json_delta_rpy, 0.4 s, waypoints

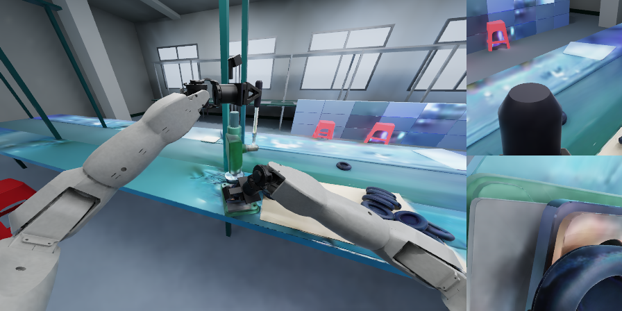R 556 32 80, 39 35 -85, 82 30 49, 17. L 664 -22 476, 43 -90 -1, -90 -43 0, 26. Base. Camera 147 59 506, 88 1 -48, 0 -100 0

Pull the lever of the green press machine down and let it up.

{"right": {"position": {"x": 7.6, "y": 1.6, "z": -1.7}, "rotation": {"roll": 0.1, "pitch": -0.6, "yaw": -0.3}, "grip": 0.37}, "left": {"position": {"x": -0.1, "y": 0.1, "z": 0.0}, "rotation": {"roll": -0.1, "pitch": 0.0, "yaw": -0.1}, "grip": 0.23}, "base": {"forward": -0.1, "left": -0.1, "turn_left": 0.0}}
